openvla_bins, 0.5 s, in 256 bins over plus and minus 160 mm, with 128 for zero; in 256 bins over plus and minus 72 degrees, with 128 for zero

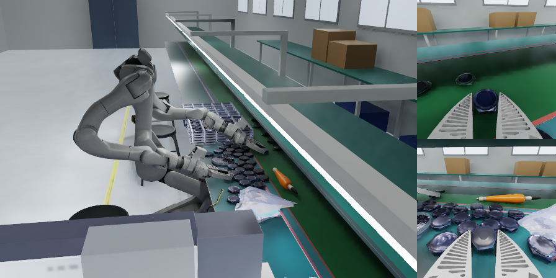R 88 171 1799, 89 26 37, 28 33 -90, 51. L 303 58 2127, 87 49 2, -17 34 -93, 51. Camera 806, 0 -94 -34

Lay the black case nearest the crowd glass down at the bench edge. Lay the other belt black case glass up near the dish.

123 107 119 128 128 128 22 119 104 121 128 128 128 23
